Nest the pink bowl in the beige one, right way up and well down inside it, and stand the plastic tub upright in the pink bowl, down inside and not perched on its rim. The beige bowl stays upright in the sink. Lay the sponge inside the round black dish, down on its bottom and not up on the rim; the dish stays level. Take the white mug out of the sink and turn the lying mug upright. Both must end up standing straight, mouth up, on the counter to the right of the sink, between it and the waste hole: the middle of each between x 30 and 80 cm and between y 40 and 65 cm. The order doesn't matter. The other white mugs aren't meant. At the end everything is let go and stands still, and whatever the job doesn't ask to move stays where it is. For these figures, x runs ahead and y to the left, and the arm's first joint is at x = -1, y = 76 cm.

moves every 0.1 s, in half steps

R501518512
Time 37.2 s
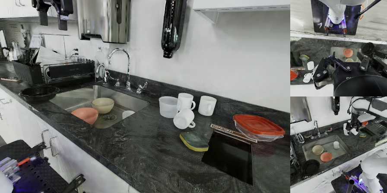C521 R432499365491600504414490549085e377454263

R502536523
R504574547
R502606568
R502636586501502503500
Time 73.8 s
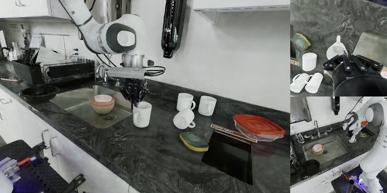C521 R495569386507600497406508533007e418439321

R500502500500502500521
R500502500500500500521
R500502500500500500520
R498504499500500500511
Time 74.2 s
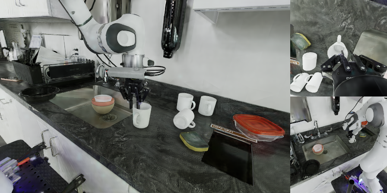C521 R495568387508600497406508533027e418439321

R499504497
R499504497
R497504496
R497504496
R497504496
R499504497
hold
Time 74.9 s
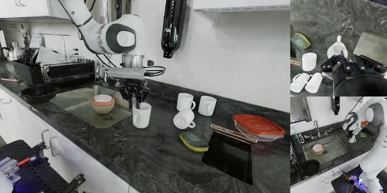C521 R495569386508600497406508533028e417439321

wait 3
R500480500
R500460500
R499434502
R500414500
R510420503496502503500
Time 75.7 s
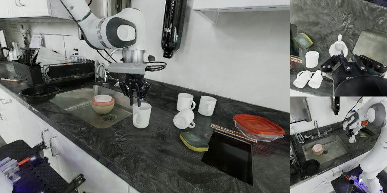C521 R496563387509600498406509534028e416439319

R521434506496502504500
R555460521492504507500
R584482533488508510500
R620500551487510513500
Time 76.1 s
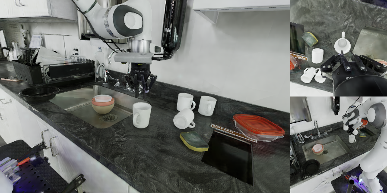C521 R503555389508600497407508537028e418440320

R648516565484510514500
R666526574483510516500
R673532582480512517500
R656534582479512519500
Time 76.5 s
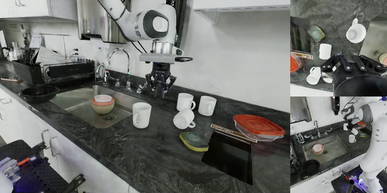C521 R524557397502600491410506543028e433449335

R636532581479514521500
R589530572479514521540
R552526562479516519540
R508522547480518517540
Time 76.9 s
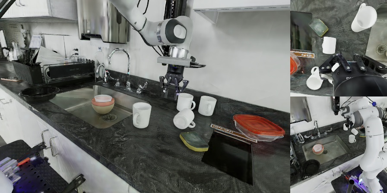C521 R536562405492598482413502549044e448464348

R476518530480518517540
R478514509481518515536
R488512492484516514527
R527512464486514511518
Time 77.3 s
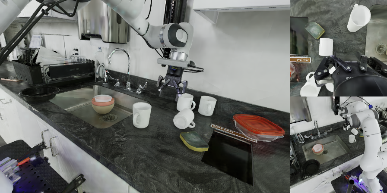C521 R534565406485596475416501554081e452472353

R560516443489514508508
R589516429492512507500
R604518422495508506500
R590514440496502507500
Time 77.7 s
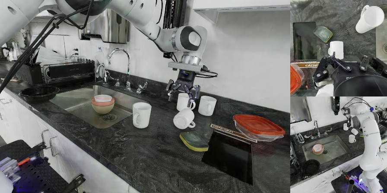C521 R547567395482595473420501560085e459479351

R570512459497498505500
R538506486497498505500
R515502501497496505500
R502498510498496504500
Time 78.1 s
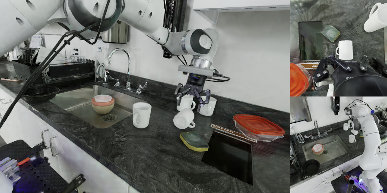C521 R554569391481595473420501560085e464486350

R496496507
R494494504
R492494503
R493496501
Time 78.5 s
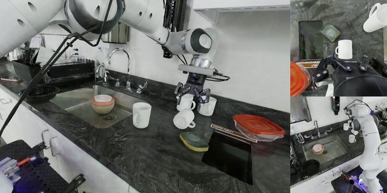C521 R554568391481594473419500559085e465487350

R496500500
hold
hold
hold
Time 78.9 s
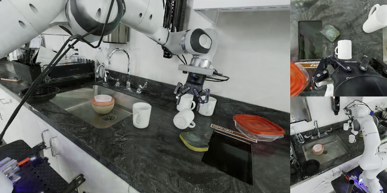C521 R553568392480594472419500559085e465488351

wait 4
R497518501
R497536501500498500500
R497554501
R499568502500496500500
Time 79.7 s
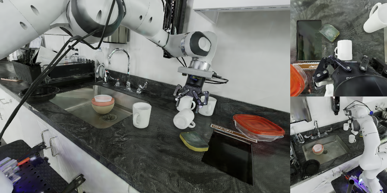C521 R553572391479594472419500558085e465490351

R501568503
R504562502
R504542502
R504524502
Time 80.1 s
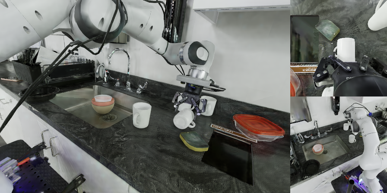C521 R553580391479593470418500557085e466493352

R504510502
R503504504
R503504504
R503504504
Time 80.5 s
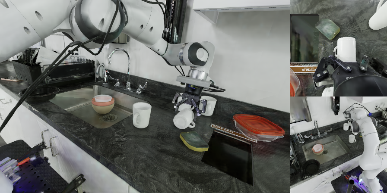C521 R553580391480593471418500557085e466493352

R499502502503500499460
R497500501501500498460
R496498500500500500460
R496496500500500500460
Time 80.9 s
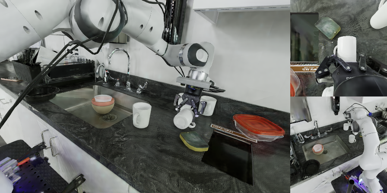C521 R554581392481594471418500557069e466492352

R496496500500500500460
R496496500500500500460
R498496499500500500460
R498496499
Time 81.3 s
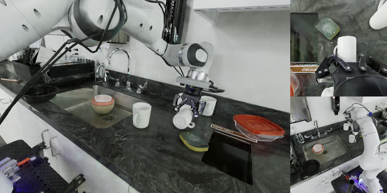C521 R553581392480594472418500557069e465491352

R501496498
R503496499
R503496499
R503498499
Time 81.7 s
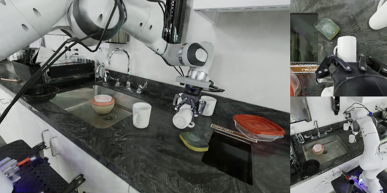C521 R553581392480594472418500557069e465491352

hold
hold
hold
R503484499
R502470501502500501490
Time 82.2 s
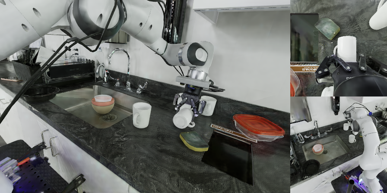C521 R553580392481594472418500557069e465490352

R493458514512496499490
R483448525521490497490
R466450546539482497490
R448452559555476498490
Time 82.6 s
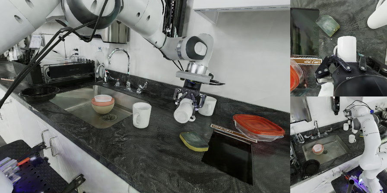C521 R553574397486597481414497552069e462482350

R436456560565472499490
R433460554569470496490
R441466533572468496490
R449470517572468496490
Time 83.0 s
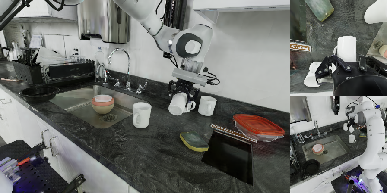C521 R546569408488598513407485533069e456467341

R468476493570468495490
R485480477571470493490
R500484464572470491490
R510486458572470489490
